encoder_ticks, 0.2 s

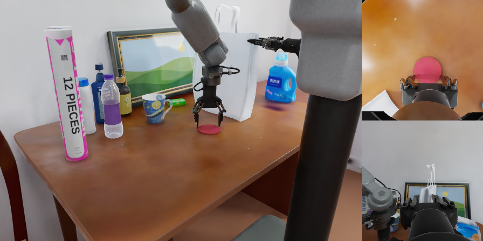R joints 67 -71 -149 136 11 11 -3, 379 -151 321, 95 30 7, 30 -95 2, 41. L joints -26 -73 101 -89 44 -35 37, 407 43 9, 0 0 -100, 57 82 0, 83. Camera -287 788 446, 70 -61 -38, -66 -75 0
2813,1235,348,3594,2169,2175,2018,41,1755,1212,3192,1030,2546,1654,2463,83

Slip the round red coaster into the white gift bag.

2813,1235,348,3594,2169,2175,2018,40,1755,1212,3192,1028,2546,1656,2464,42
